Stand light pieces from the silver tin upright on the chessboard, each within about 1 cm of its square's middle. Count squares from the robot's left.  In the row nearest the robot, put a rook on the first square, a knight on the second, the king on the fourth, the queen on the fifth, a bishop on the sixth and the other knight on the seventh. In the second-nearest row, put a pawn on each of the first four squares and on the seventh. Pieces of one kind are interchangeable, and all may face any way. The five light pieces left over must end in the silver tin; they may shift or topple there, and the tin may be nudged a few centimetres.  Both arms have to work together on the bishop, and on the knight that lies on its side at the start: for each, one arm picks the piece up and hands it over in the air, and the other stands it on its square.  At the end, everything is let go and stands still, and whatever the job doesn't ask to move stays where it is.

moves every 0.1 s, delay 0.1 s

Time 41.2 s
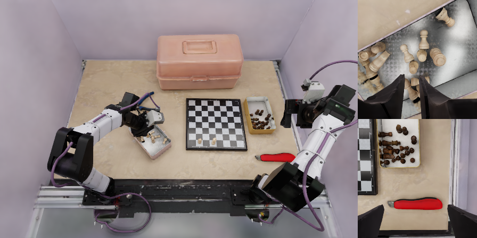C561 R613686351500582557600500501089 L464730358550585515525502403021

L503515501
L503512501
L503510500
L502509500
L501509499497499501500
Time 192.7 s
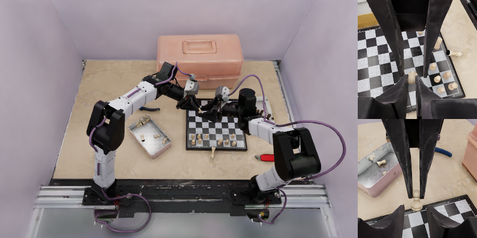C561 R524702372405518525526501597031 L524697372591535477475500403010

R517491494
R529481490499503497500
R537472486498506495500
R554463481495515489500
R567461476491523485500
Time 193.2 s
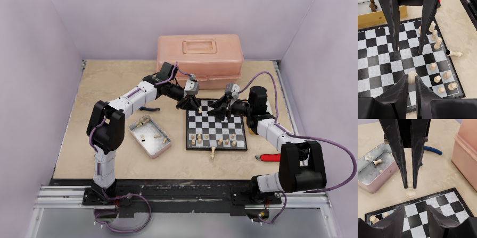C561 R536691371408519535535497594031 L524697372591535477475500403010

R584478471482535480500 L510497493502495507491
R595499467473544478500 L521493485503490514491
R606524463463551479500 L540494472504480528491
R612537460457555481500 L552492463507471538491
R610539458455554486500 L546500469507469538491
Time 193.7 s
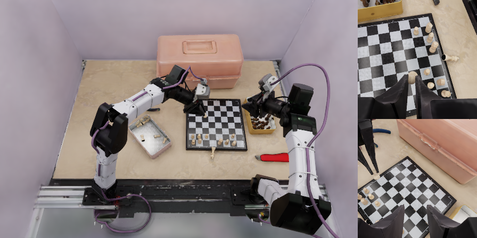C561 R574676365448545573579494561031 L536697362584552482481497402010

R604535457456552489500 L531517480505467536491
R588531462461544494500 L505548502501472528491
R575529466465538497500 L486572521499476524491
R550526473474527500500 L480572522499483517491
R531521480481518502500 L486557518502489510491
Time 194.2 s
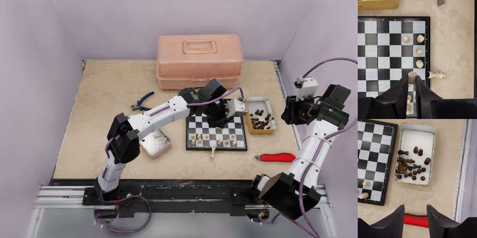C561 R609683354496576565600498509031 L546703352567574499502496400010

R514516487488510502500 L494546517504492504491
R506511492492506502500 L499542517505494501491
R503508496494504502500 L500541517505494500491
R502508497495503502500 L501540517505495500491
R502507498496503503500 L500538517505495500491
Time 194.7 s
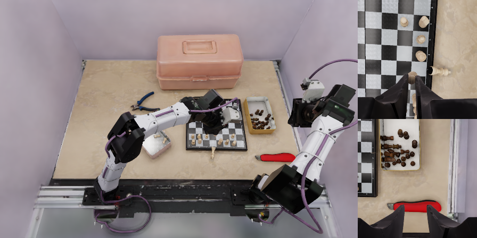C561 R612685352500580560600498503031 L544716352565576500504496400010

R501508498496502503500 L499537516505495501491
R501507498496502503500 L498532515505495501491
R500504499497501502500 L498527515505495501491
L498522514505495501491
L497519514504495502491
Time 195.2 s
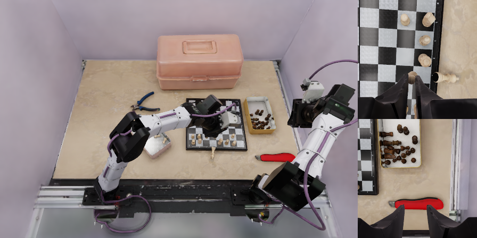C561 R612687351499583556600500501031 L545723353566575501505497400010

L496517513504496502491
L495517512503496503491
L494516512503496503491
L494516512503496503491
L494514510503496503491
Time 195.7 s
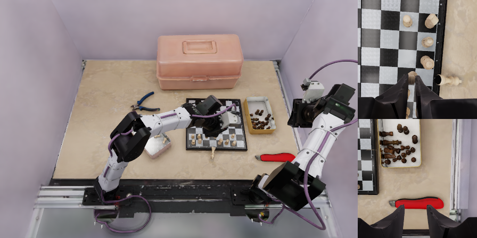C561 R612686351499583556600501501031 L545724354566575503506498400010

L496511507502497502491
L498505503
hold
L501498500
L501498499
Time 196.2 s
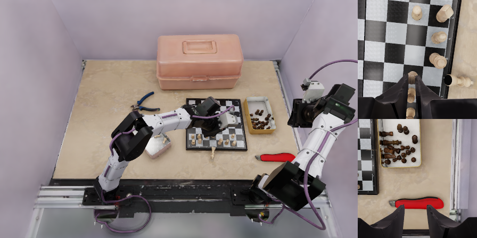C561 R612686351499583556600501501031 L544728356564576506509500400010

L500498499
L500498499
L500498498
L500498498
L500498498
L500498498
L500498499
L500500499
L500502499
L500504499
L500506499
L501505500
L501503501
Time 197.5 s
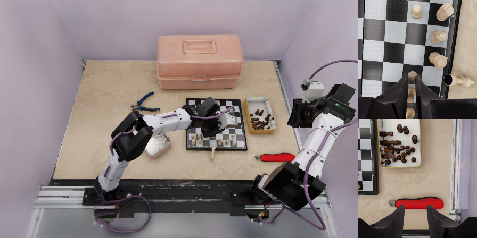C561 R612686351499583556600501501031 L543729356564577506509500400010

L502502501
L501502500
L501502500500500500520
L501502500500500500520
L501502500500500500518
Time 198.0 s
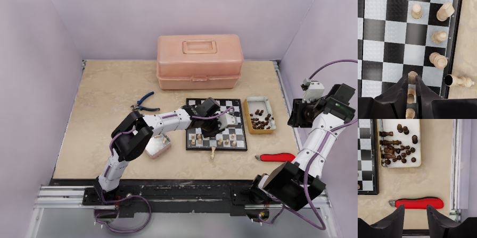C561 R612686351499583556600501501031 L544729356564576506509500400019

L501502500
L501502500
L500502500
L500502500
L500499500
L500495500
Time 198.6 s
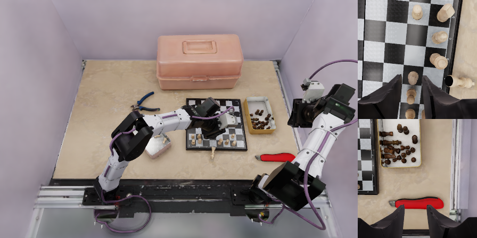C561 R612686351499583556600501501031 L544729356564576506509501400029

L500485500
L500476500
L500467500
L502459501
L500452498501497498514
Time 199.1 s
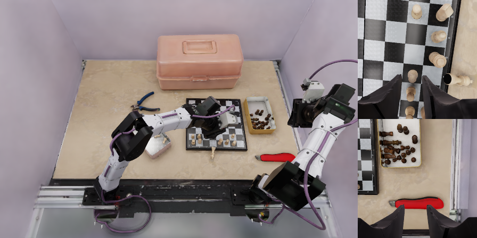C561 R612686351499583556600501501031 L544727356563577506509500400029

L499446495500494498514
L495443486499478496510
L493436480500463493500
L491453468502444489500
L490476462503431486500
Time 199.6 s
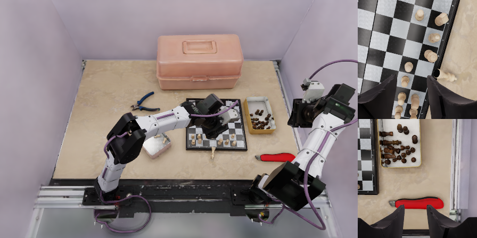C561 R612686351499583556600501501031 L542715350560577520534497406042

L489488467504423485485
L489487477506418484484
L488484492509426484488
L484488500510435486500
L485499510509454491500
